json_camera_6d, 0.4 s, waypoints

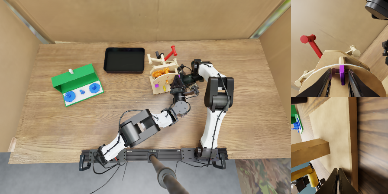R 165 -77 945, -81 27 51, 58 25 78, 0. L 167 -97 772, -4 -97 23, 49 18 85, 24. Camera 893, -1 -33 -94
{"right": {"position": [0.165, -0.077, 0.945], "rotation": [-0.080, -0.928, 0.364, 0.576, 0.254, 0.777], "gripper": 0.000}, "left": {"position": [0.167, -0.097, 0.772], "rotation": [0.868, -0.152, -0.472, 0.494, 0.181, 0.851], "gripper": 0.024}}

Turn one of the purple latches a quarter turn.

{"right": {"position": [0.177, -0.062, 0.968], "rotation": [-0.097, -0.916, 0.389, 0.651, 0.237, 0.721], "gripper": 0.000}, "left": {"position": [0.170, -0.097, 0.773], "rotation": [0.868, -0.136, -0.477, 0.496, 0.196, 0.846], "gripper": 0.010}}
